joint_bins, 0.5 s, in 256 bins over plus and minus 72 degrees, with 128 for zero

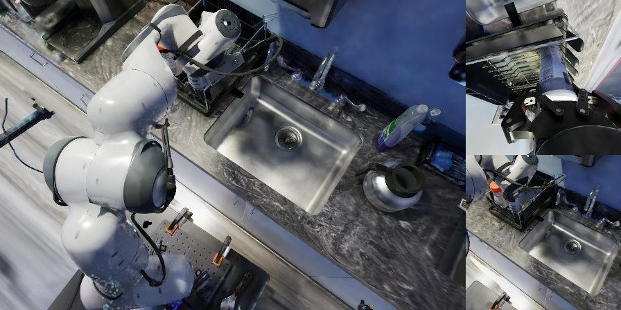R joints 40 20 -25 -103 47 130 -85, 644 294 414, 14 51 -85, -96 29 2, 75. Camera 146 -168 1240, 30 19 -93, 52 -85 0

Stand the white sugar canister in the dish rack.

126 128 130 128 127 128 129 103
